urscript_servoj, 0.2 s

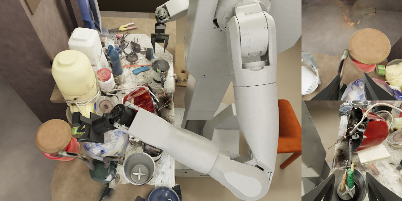R joints 38 -43 -2 118 -10 6 67, 242 -192 213, 3 90 -43, 100 -3 0, 49. L joints -14 51 0 -123 71 36 -41, 539 384 355, 82 11 -57, 13 -99 0, 36. Camera 270 739 1152, 1 -54 -84, -100 -2 0
servoj([0.6651, -0.7418, -0.0344, 2.0523, -0.1767, 0.1062, 1.1633]) # right
rq_move(117) # right
servoj([-0.2431, 0.8833, -0.0003, -2.1434, 1.2462, 0.6209, -0.7208]) # left
rq_move(153) # left

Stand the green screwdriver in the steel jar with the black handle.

servoj([0.6766, -0.7508, -0.0526, 2.0535, -0.1885, 0.1113, 1.1730]) # right
rq_move(114) # right
